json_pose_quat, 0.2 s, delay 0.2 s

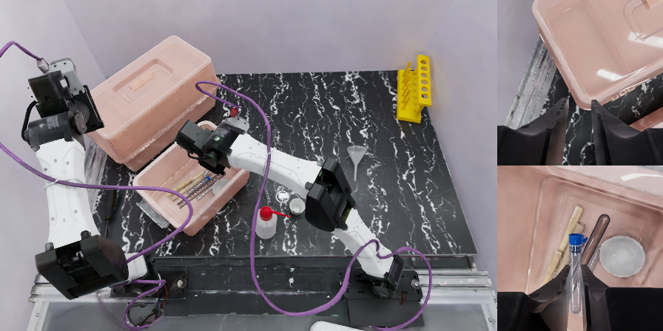R 309 140 133, 59 4 -81, -41 -85 -34, 10. L 336 426 297, 76 27 -59, 35 -94 1, 26. Camera -176 11 941, 50 3 -86, 1 -100 -3
{"right": {"position": [0.309, 0.140, 0.133], "rotation": [0.105, -0.916, 0.256, -0.291], "gripper": 0.010}, "left": {"position": [0.336, 0.426, 0.297], "rotation": [0.074, -0.879, -0.159, -0.444], "gripper": 0.026}}

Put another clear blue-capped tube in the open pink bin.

{"right": {"position": [0.301, 0.171, 0.075], "rotation": [0.083, -0.912, 0.263, -0.304], "gripper": 0.000}, "left": {"rotation": [0.074, -0.879, -0.158, -0.444]}}
